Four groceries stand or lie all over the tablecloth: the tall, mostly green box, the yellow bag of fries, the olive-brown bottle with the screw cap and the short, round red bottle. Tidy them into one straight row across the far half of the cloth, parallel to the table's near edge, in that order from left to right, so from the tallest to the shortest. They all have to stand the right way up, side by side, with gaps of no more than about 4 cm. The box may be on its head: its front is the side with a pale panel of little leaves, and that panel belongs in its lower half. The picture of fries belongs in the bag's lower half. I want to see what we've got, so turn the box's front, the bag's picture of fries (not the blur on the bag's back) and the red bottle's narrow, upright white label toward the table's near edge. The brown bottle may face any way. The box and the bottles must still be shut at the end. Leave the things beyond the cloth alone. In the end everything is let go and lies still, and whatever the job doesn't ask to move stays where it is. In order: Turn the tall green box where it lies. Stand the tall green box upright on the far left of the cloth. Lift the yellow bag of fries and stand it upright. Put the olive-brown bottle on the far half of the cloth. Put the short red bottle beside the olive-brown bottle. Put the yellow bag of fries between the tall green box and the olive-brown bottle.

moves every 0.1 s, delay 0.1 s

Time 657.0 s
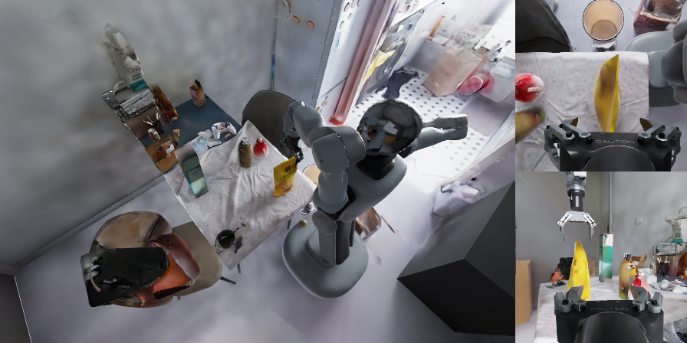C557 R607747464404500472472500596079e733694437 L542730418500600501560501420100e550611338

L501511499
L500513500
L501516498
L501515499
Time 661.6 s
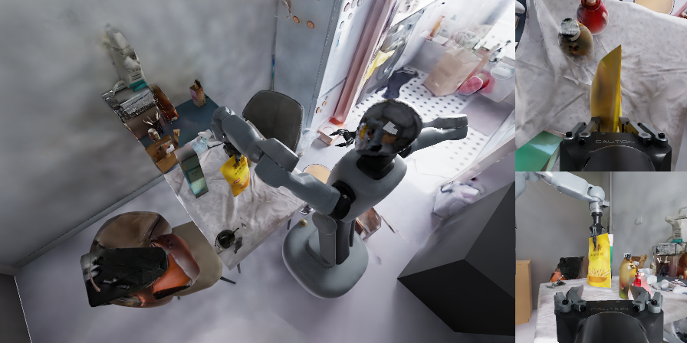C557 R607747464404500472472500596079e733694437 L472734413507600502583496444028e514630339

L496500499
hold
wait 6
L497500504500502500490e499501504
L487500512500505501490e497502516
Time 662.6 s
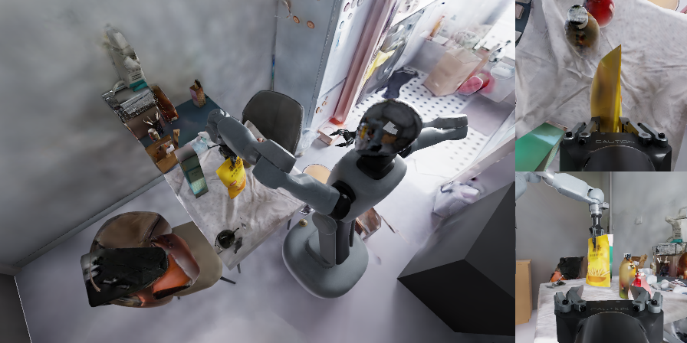C557 R607747464404500472472500596079e733694437 L470734413507600502583496444028e513632342

L474500521501510502490e495505530
L465500530501514503490e494509540
L463501534500516504490e493514547
L465502536500517504490e494518548
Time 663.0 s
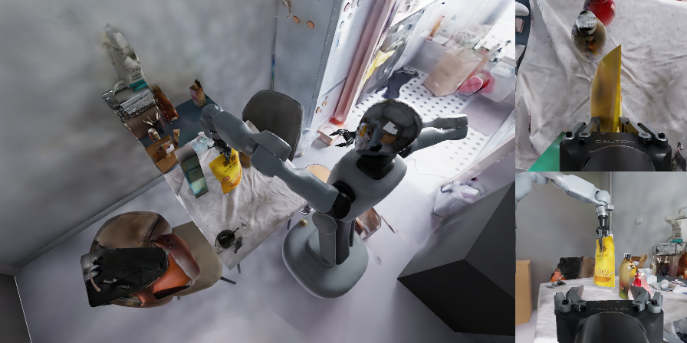C557 R607747464404500472472500596079e733694437 L460736424505600501570498429028e511635355

L470502535500517504490e495519544
L477502528499514504490e497518535
L485500518499509503490e498512521
L492498508500503501490e499505508
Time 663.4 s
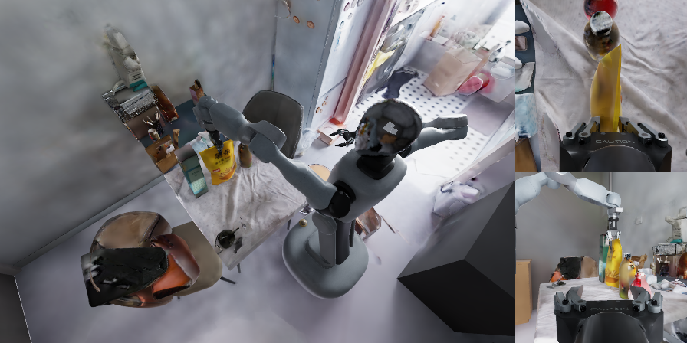C557 R607747464404500472472500596079e733694437 L452738436501600499554499416028e509641368

L496498501
L498498499
L499499498
L499499499
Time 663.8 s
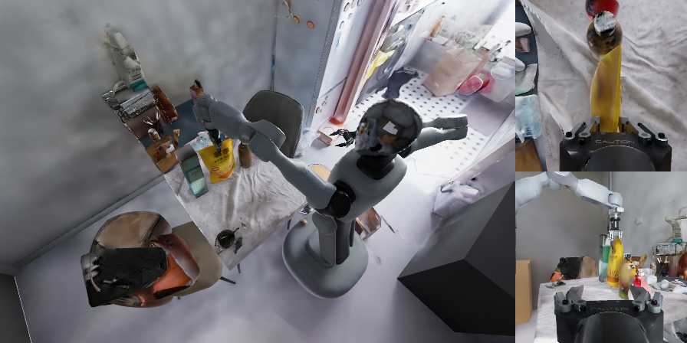C557 R607747464404500472472500596079e733694437 L451737436501600500554499416028e509642370

L499499499
L498498499
L499499499
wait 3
L500506500
L500511500
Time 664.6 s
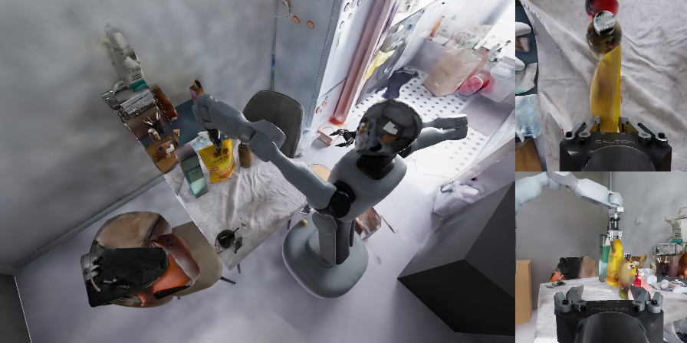C557 R607747464404500472472500596079e733694437 L451737436500600500554500416028e509643370

L501514499
L501513498
L501510499
L500508499
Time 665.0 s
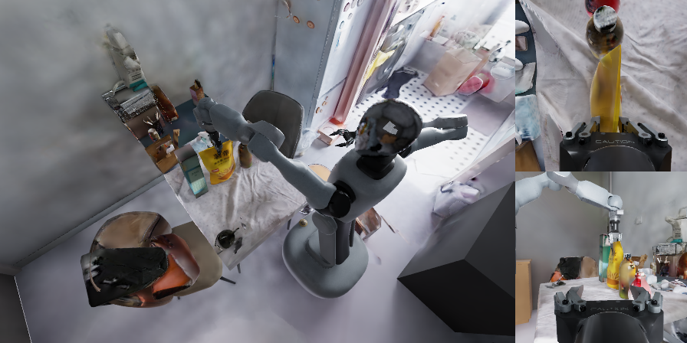C557 R607747464404500472472500596079e733694437 L451742436500600500554500416028e508643370

L500506500
L500504499e503499504
L500502500500500500524e503498504
L501501500500501500524
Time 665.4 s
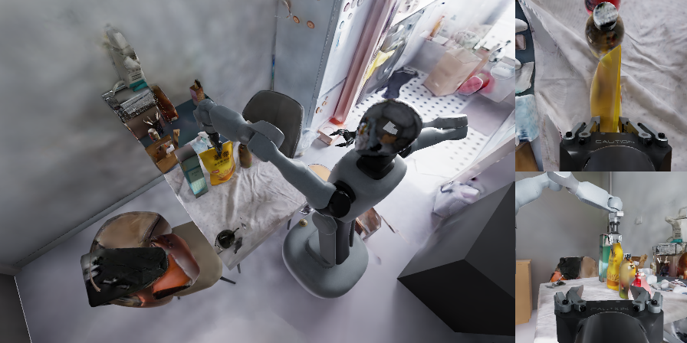C557 R607747464404500472472500596079e733694437 L450743436500600500554500416030e508644371

L501500501500501500521
L502502499499500500507
L502503499
L501502499
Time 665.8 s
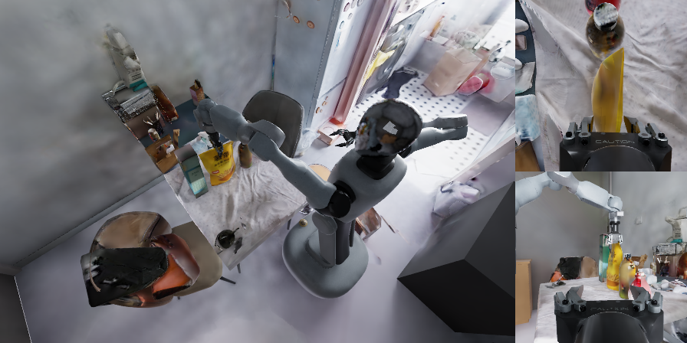C557 R607747464404500472472500596079e733694437 L451743436500600500554500416051e509643371

hold
hold
L500494500
L500488500
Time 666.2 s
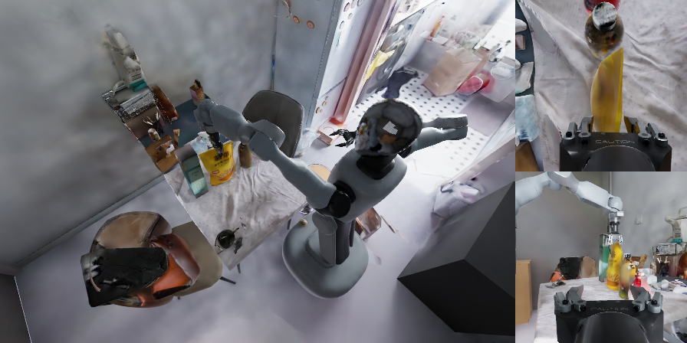C557 R607747464404500472472500596079e733694437 L451743436500600499554499416052e509643371

L499484502
L499484502
L500485502501500500540
L500484502501500500540
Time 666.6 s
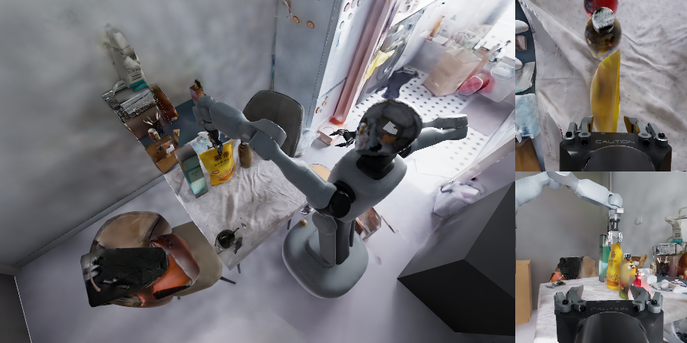C557 R607747464404500472472500596079e733694437 L451738435500600499554499416057e510642371

L500483502501500500538
L500483502501500500520
L500483502501500500509
L500484502e506495503
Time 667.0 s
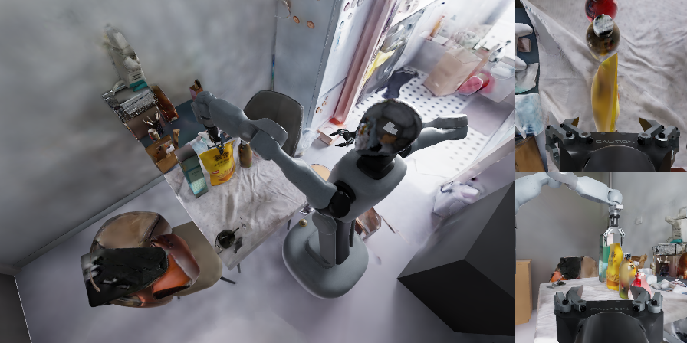C557 R607747464404500472472500596079e733694437 L451731435501600499554499416100e511640371

L500484503e507495504
L498484501
L498484500
L499484501
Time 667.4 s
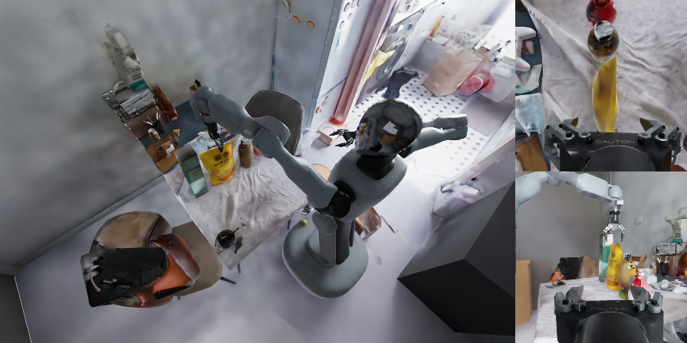C557 R607747464404500472472500596079e733694437 L451726435501600499554499416100e512639371

L500490502
L500496502
hold
hold
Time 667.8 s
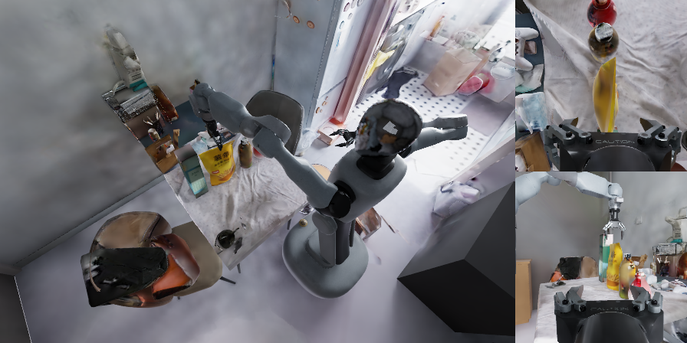C557 R607747464404500472472500596079e733694437 L451724436501600500554499416100e513639371

hold
hold
hold
hold
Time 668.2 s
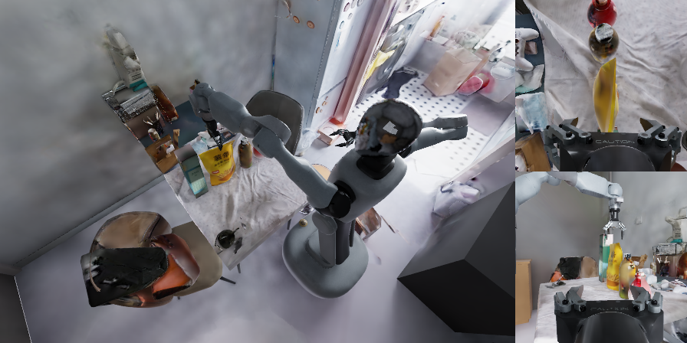C557 R607747464404500472472500596079e733694437 L451723436501600500554500416100e513639371

hold
hold
hold
hold
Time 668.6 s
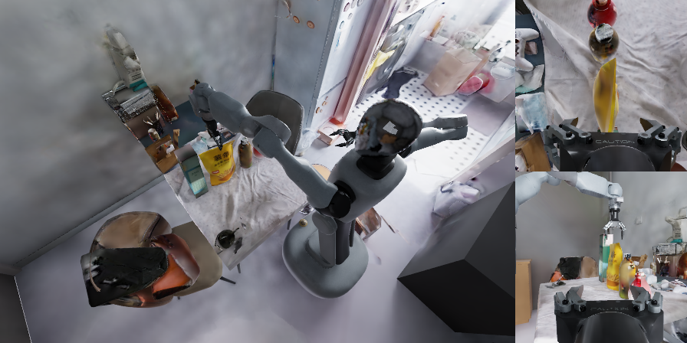C557 R607747464404500472472500596079e733694437 L451723436501600500554500416100e513639371

hold
hold
hold
hold
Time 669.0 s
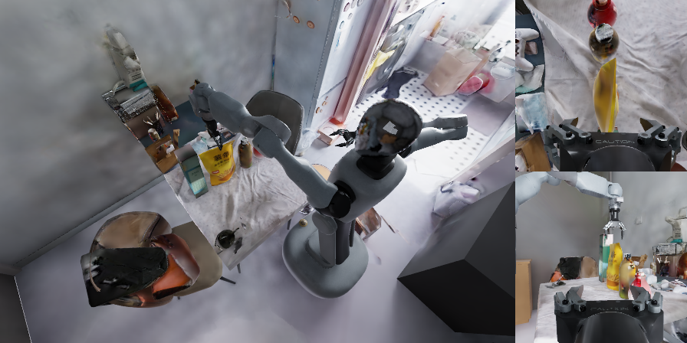C557 R607747464404500472472500596079e733694437 L451723436501600500554500416100e513639371

done
